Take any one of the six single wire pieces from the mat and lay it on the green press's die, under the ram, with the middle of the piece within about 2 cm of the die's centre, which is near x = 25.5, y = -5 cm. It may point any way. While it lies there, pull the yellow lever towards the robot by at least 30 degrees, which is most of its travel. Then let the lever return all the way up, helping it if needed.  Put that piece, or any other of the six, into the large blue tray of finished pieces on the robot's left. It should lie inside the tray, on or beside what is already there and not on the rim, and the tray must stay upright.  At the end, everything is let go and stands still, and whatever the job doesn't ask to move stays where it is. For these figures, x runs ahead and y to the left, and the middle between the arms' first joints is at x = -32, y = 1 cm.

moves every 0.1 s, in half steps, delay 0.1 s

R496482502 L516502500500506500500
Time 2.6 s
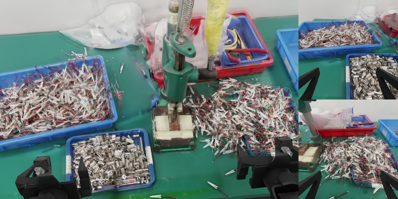C554 R561672341492533594600498510099e582671222 L445671331491535593599498510099e445672210

R492464503 L530504501498514502500
R485434507 L550508499498522502488
R477408512508500501500 L557510497498524502489
R475410512510500503500 L549512497496522504495
R471416507508498503493 L551514497496522504492
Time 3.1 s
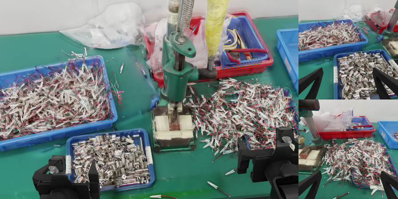C554 R559663342493536593600497509099e581672226 L455672331505535593600499495087e444672211

R475418506504498500493 L553514497496524504491
R475408510506500503500 L554514499496526502495
R473404511510500503500 L554512501496526504492
R469410511508498503500 L552510505495524506492
R473416511506496503500 L554506505498524504495
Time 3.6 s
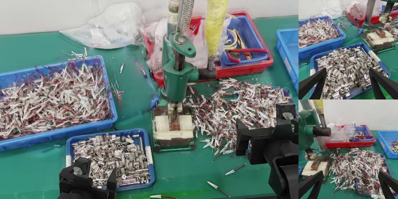C554 R554646344492536593600497509092e577672237 L469675330524539589596500474072e440671213

R472414517508496503494 L554510503498524502491
R472414519508494503494 L554512503496526504491
R468418519508494503500 L552512503496524504500
R469422525508492503500 L552508505498524504492
R465426531506490503500 L554510501496526504491
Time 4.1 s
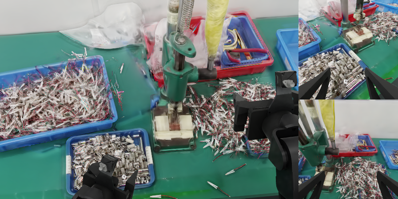C554 R549629349489535593599497513087e574669253 L483677330543541581588501453058e437670219

R469432535506490503500 L552512503496524504495
R466440543506488505493 L550510505498524504491
R465456549502486504493 L554514503498526504492
R465460551502486502500e504464567 L550514503498524504500
R467464555502486502500e508462563 L556516503496524504492
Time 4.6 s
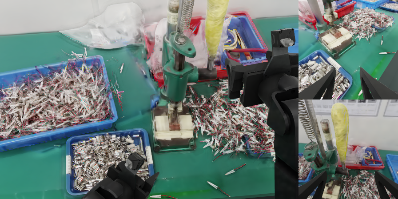C554 R541612358479529593597499522080e572662270 L498679329559544568575501434042e436669228

R470470559502484500500 L566516504495526506491
R487480557500490498500 L564512506496524504495
R494488542498494498500 L566512508496520502494
R493496529498494500500 L578516507496520500494
R495494528500494498500 L590516507496522500500
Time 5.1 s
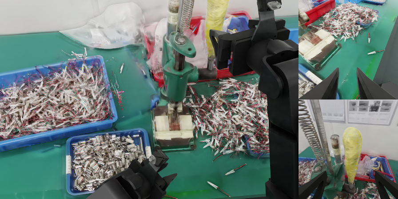C554 R534605369468526591594501533080e572655282 L511683329570548553560502420029e437668239

R500498520 L558510507498512500500
R507500511 L553510509500510500500
R506504505 L564518508500512502500
R506504505 L583518510498514502500
R506504505 L562506508498510500500
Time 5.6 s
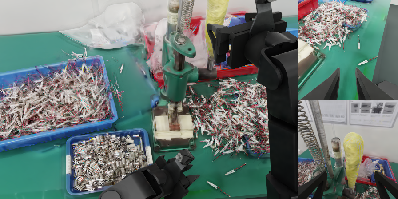C554 R533604371466526590594500535080e572653284 L526687331575549544550501413027e443667248

R506506505 L550510507498508500494
R504504502 L545516508500508502494
L554514507500508502500
L552504505500508500500
L540504504
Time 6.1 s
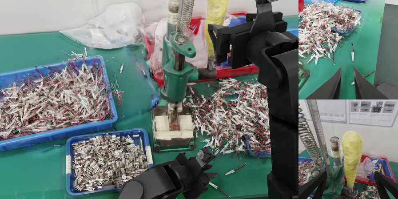C554 R534605371466526590594500535080e573653284 L537690332578550538544500410021e450665255

L526504506
L526502504500504500500e504488526
L526500504e501486528
L522500504
L518504504500502502500
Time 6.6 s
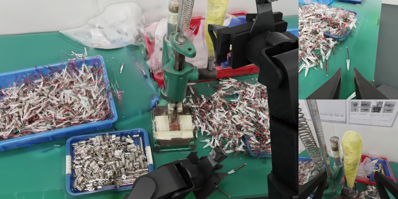C554 R534605372466526590594500535080e573653284 L543691332579550536541500409021e453663259

L518506502
L524498504500504500500
L522492504e506490519
L516492504e503492514
L510494501
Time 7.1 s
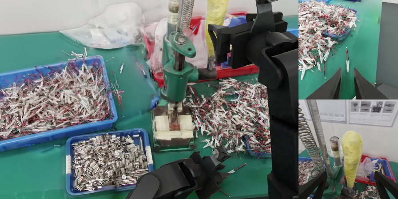C554 R534605372466526590594500535080e573653284 L545692333579551534540499408021e453662261

L504498502
L504498502
L504498502
L504498502
L504496502
L504498500
hold
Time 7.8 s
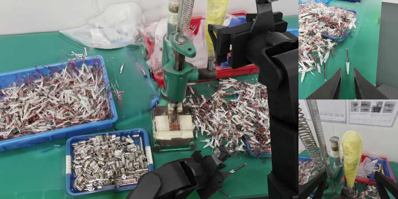C554 R534605372466526590594500535080e573653284 L545692333579551534540500408021e453662262

hold
hold
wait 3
L510508505
L519516510
L517516508
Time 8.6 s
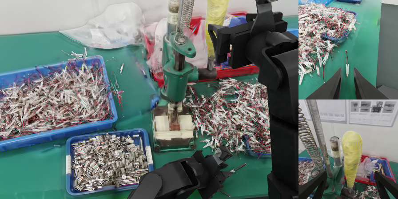C554 R534605372466526590594500535080e573653284 L547692334580550534540499408021e454661263

L510518505
L502522504
L502524504
L502516502e495490516
L502514500e493490515
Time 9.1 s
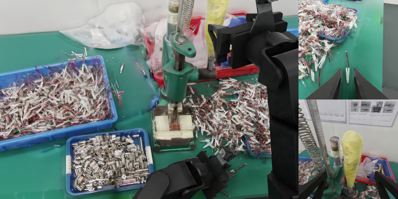C554 R534605372466526590594500535080e573653284 L550696335580550534540499408021e457660265

L494516499
L488524503
L488522501
L486514503
L486512503
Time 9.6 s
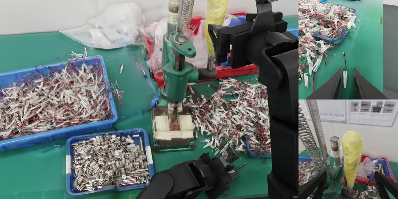C554 R534605372466526590594500535080e573653284 L551698335580549534539498408021e457659267

L488512501
L488512501
L486512501500498504479
L490508501500498502479
L494508497500500502493
L494506497
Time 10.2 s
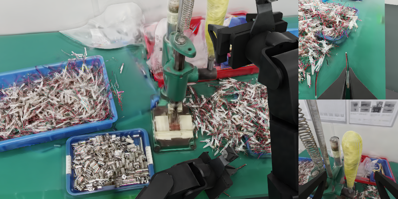C554 R534605372466526590594500535080e573653284 L551698336580549535540499408004e457659268

L494506497
L494506497
L494506497
L494504497
L494504497
L496504498
L496504500
L498504500
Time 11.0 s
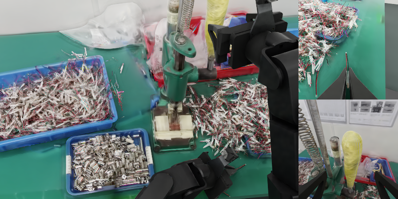C554 R534605372466526590594500535080e573653284 L551698335580549535540500408004e457659267

L498504500
L498504500
L498504500
L498504498
L498504500
L498504498
L498504500
L498504498
L498484500
L498466500
L484434502500496496496
L473404507503492492496
L456402516509488489496
L452412520513486487496
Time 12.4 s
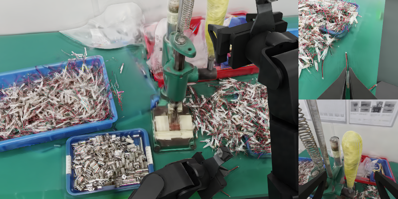C554 R534605372466526590594500535080e573653284 L544693333576555535543498410004e452661263

L446434515509486489496e456504476
L443446513507486489496e456504474
L438446516509486491496
L440442514507484489496
L442444519507484489496
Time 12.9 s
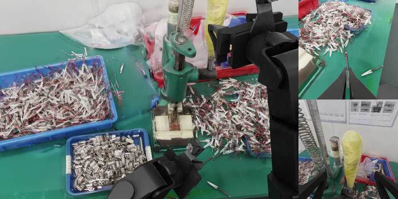C554 R534605372466526590594500535080e573653284 L527687335572552546554500416004e441663256

L442444523509484489496
L439446526509484491496
L446448541509488493496
L455452556509490493496
L462452567507490491496
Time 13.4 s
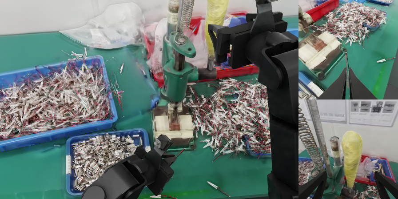C554 R534605372466526590594500535080e573653284 L510683339567550556564500423004e433662250

L477456574507494493496
L491464569507498495496
L502468560507498495496
L509468551505498492496
L514468542505500492496
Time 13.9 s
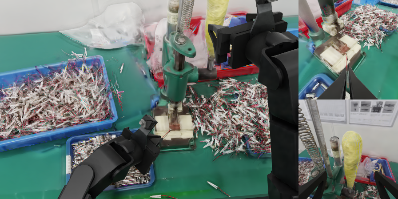C554 R534605372466526590594500535080e573653284 L503682351564549559567500426004e431659257

L519464534505502492496
L529462529507502493496
L536462525507502491496
L542464524507502491496
L542464526507502493496
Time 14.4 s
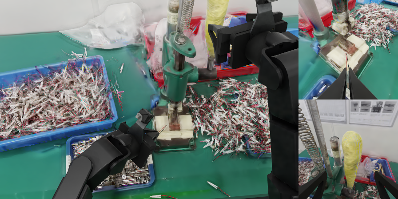C554 R534605372466526590594500535080e573653284 L502683355564550559568500427004e431657261

L542464526507504493496
L540462522507504493496
L537464518507502495496
L537464512507504495496
L537462510507504493496
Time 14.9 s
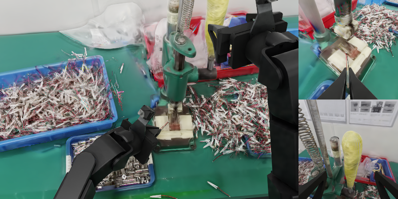C554 R534605372466526590594500535080e573653284 L503684358563549559568500427004e433656263

L535460511507504493496
L535462511507504493496
L531464511507502493496
L516478505
L502494500
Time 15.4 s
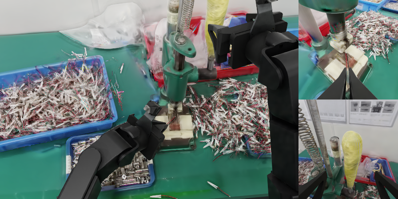C554 R534605372466526590594500535080e573653284 L507680359566546560567500426004e435656265

hold
hold
L511500511
L522504522
L531506529
L536508527
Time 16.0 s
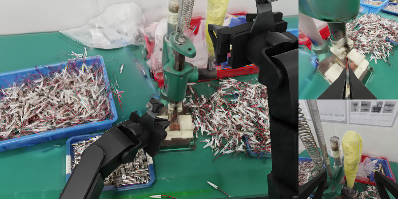C554 R534605372466526590594500535080e573653284 L509679362566545560567500426004e437655266

L519512516
L506512505
L498510502
L500508500
R494504518500500502494 L500516500
R487508535500500500494 L500522500
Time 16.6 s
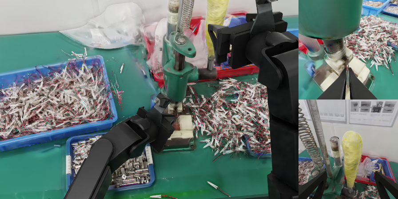C554 R534605372466526590594500535079e573653284 L513679364566545560567500426004e440654270

R479516552498500500494 L500526500
R472514558 L502524500
R480514536 L504516498
R477512528 L504508498
R473506530 L506506499
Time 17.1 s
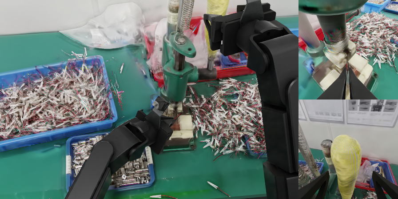C554 R532608382467526591594499534072e572650288 L512683365566545561568500427004e440654270

R474504524 L506506499
R479500508 L504508498498502502514
R484498498 L506508499498502502511
R484496498 L504506498498500502509
R484496498 L500506498
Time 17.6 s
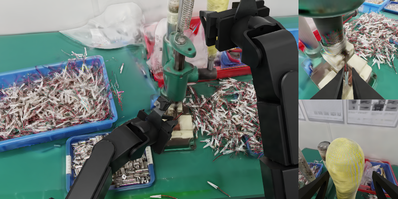C554 R531609386467527591594500534072e572649289 L513683365566545560567500426014e441654271

R484496498 L498506498
R488496499
R494496499 L492494495
L489486491
L489486493
